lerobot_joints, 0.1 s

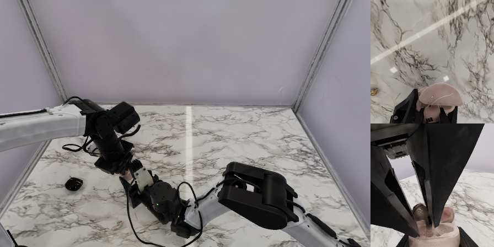R joints 72 144 80 63 25 3, 266 165 81, 69 72 -1, 72 -69 -3, 49. L joints -40 98 76 -59 1 -103, 264 176 112, 13 -10 -99, 88 -44 16, 16. Camera -158 -6 673, 75 -1 -66, 0 -100 2
{"right_j1.pos": 72.0, "right_j2.pos": 144.2, "right_j3.pos": 79.9, "right_j4.pos": 63.2, "right_j5.pos": 25.5, "right_j6.pos": 2.7, "right_grip.pos": 52, "left_j1.pos": -39.8, "left_j2.pos": 98.2, "left_j3.pos": 76.4, "left_j4.pos": -59.3, "left_j5.pos": 0.7, "left_j6.pos": -103.3, "left_grip.pos": 17}

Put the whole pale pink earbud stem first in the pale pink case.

{"right_j1.pos": 71.8, "right_j2.pos": 144.4, "right_j3.pos": 80.0, "right_j4.pos": 64.3, "right_j5.pos": 24.8, "right_j6.pos": 2.7, "right_grip.pos": 40, "left_j1.pos": -39.6, "left_j2.pos": 98.1, "left_j3.pos": 78.8, "left_j4.pos": -61.8, "left_j5.pos": 1.4, "left_j6.pos": -102.8, "left_grip.pos": 15}
